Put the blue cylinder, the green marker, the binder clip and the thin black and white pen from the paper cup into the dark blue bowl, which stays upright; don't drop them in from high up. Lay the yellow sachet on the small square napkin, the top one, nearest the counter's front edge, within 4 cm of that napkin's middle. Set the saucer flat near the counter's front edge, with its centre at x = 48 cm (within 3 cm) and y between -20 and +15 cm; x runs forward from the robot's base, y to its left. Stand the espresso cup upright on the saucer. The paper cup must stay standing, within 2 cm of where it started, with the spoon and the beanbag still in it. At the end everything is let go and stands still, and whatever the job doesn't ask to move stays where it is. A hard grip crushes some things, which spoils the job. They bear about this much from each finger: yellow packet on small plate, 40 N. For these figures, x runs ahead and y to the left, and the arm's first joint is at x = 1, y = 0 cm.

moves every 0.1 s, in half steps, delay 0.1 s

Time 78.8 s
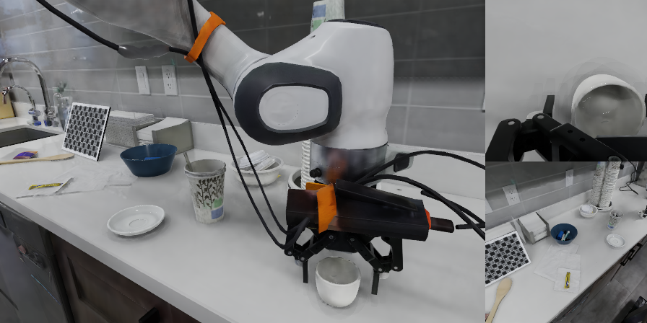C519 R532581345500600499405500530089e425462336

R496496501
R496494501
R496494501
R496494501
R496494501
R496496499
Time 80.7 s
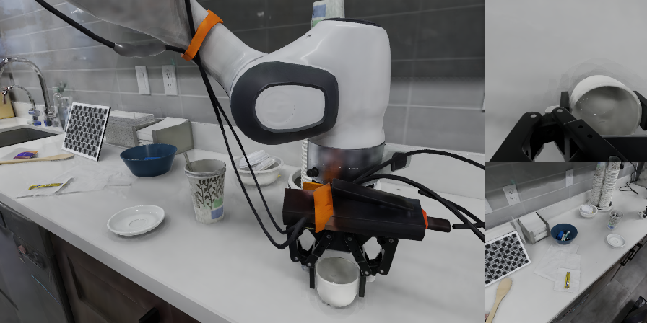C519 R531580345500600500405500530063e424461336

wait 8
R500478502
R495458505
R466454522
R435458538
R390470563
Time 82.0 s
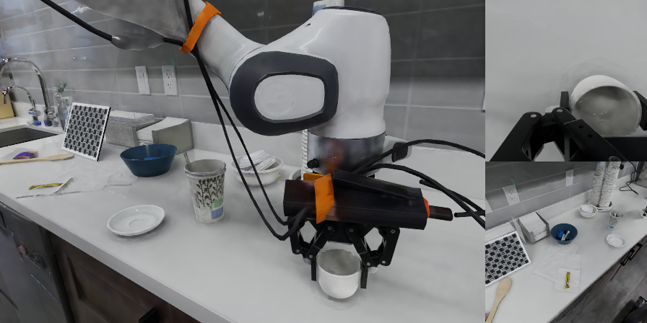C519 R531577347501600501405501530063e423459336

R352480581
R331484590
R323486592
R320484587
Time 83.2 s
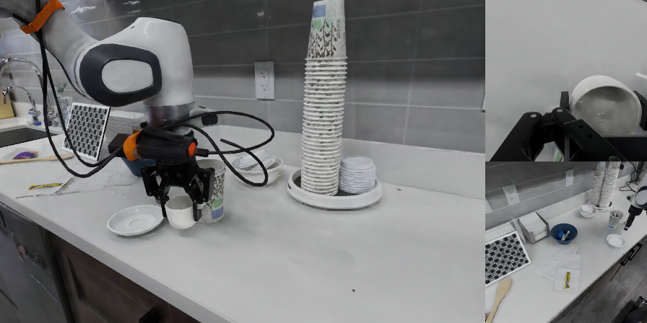C519 R465573391498600500404498528063e390438333

R361488571499504496490
R388496555499504496490
R414506541499504496490
R451524517499506496490
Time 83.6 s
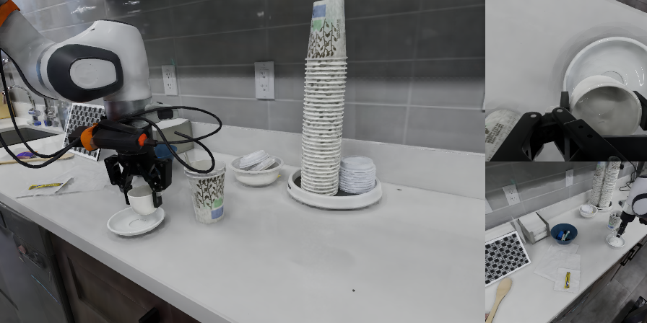C519 R444572404498600500404498528063e383436332

R479536501499506496490
R496538493499506496490
R504538493499504496490
R505528495499504498490
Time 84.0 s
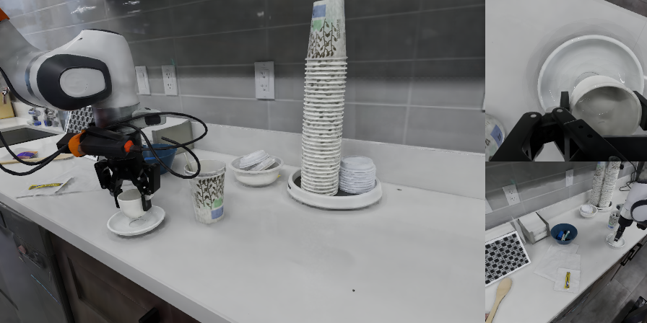C519 R439575406499600501404499528063e382436333

R505518497
R504510499
R504508499
R506506499
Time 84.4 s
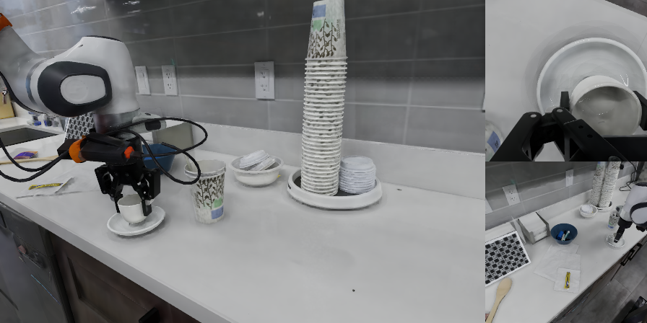C519 R439577406499600500404499528063e383437334

R504506499
R504506499
R504506499
R502504499
hold
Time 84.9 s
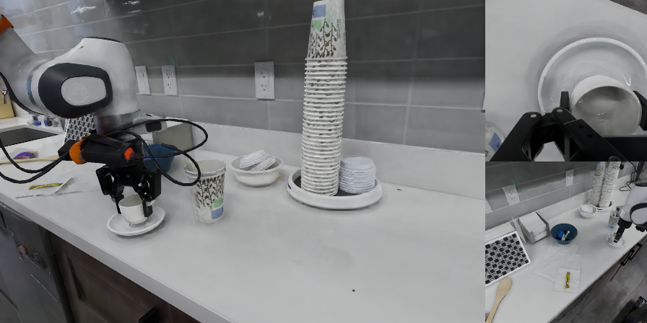C519 R440578405499600501404499530063e383437335

hold
hold
hold
hold
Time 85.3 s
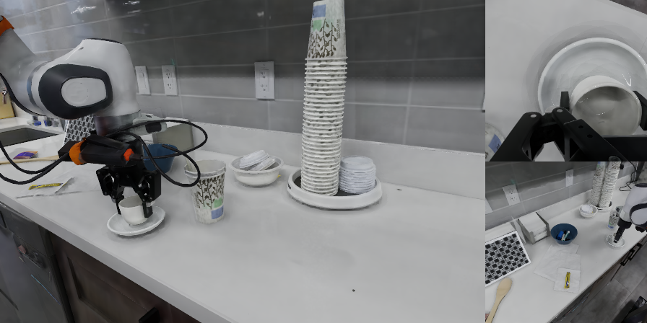C519 R440578406499600500405499530063e384437335

hold
hold
R502498500500500500522
R502498500500500500522
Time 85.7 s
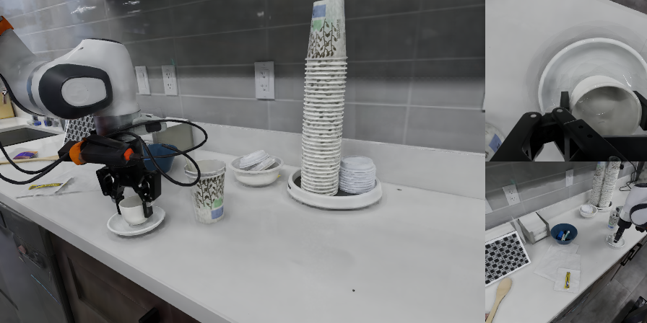C519 R440578405500600500405500530063e383437335

R502498500500500500522
R500498500500500500514
R500498500500500500505
hold
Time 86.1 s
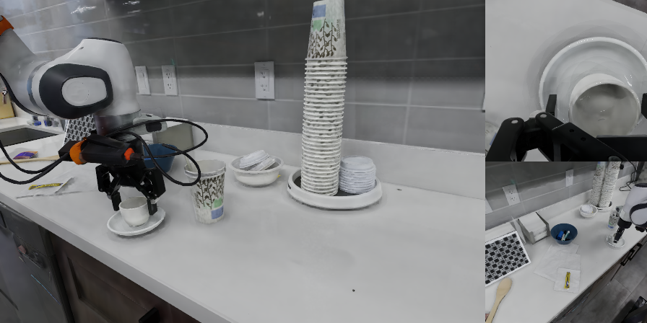C519 R440578406500600500405500530085e383437335

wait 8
R498476500
R499450498
R489410487
R480378474
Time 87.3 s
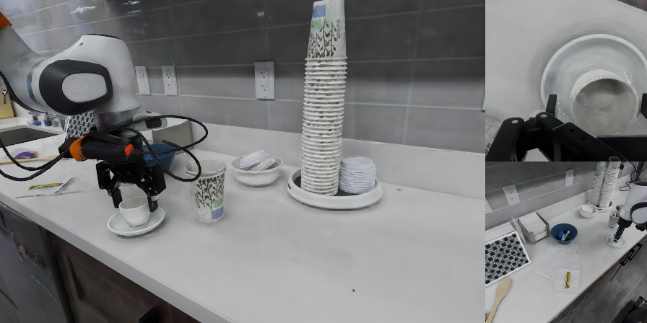C519 R440575406500600500405500530085e382436333

R473370467
R469374459
R470402462
R472430464
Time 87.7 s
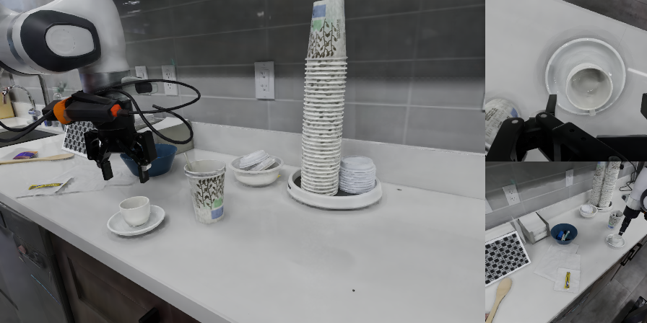C519 R438557404501600500405500530085e376433321

R476466471
R482490479
R487502485
R489506487
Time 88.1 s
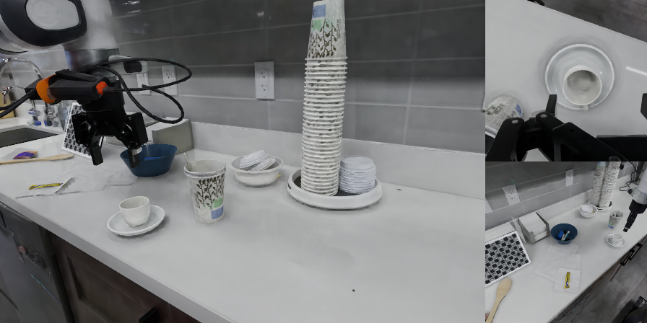C519 R436550401501600501405500530085e372433313

R490506489
R492504490
R494502492
R495500495
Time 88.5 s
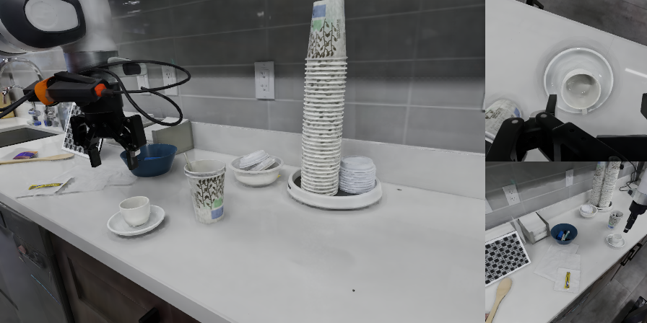C519 R436551400500600500405500530085e372433313

R497498497
hold
hold
hold
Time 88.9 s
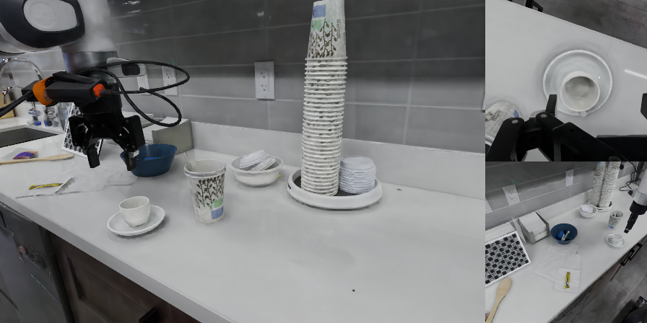C519 R435551400500600500405500530085e371433313

hold
hold
hold
hold
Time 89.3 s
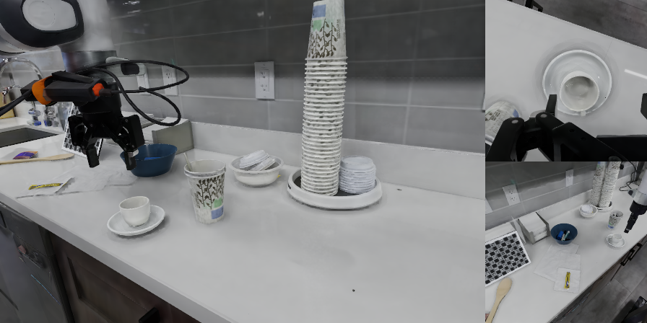C519 R435550400500600500405500530085e371433312

hold
hold
hold
hold
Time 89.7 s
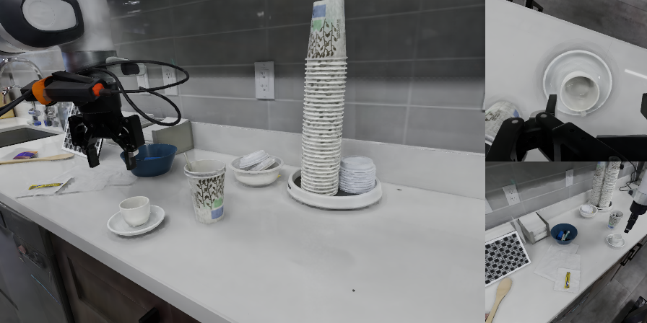C519 R435550400500600500405500530085e371432312

hold
hold
hold
hold
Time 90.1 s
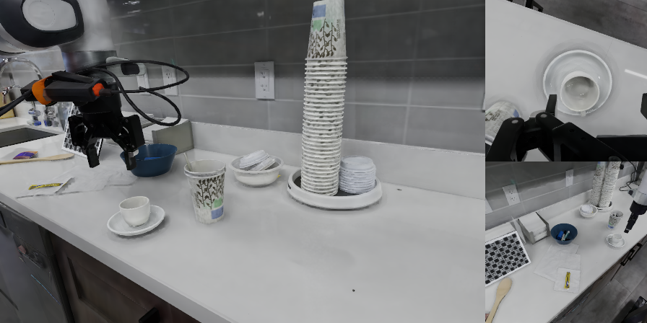C519 R435550400500600500405500530085e371432312

hold
hold
hold
hold
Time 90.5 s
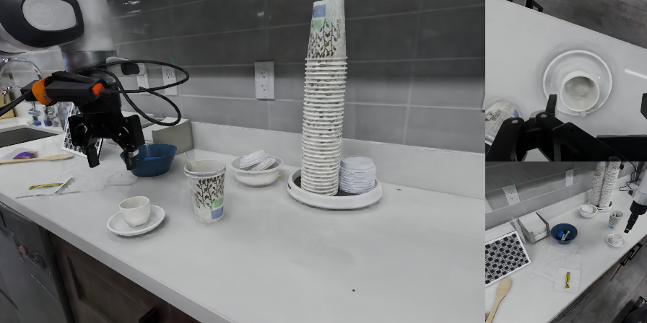C519 R435550400500600500405500530085e371432312

done
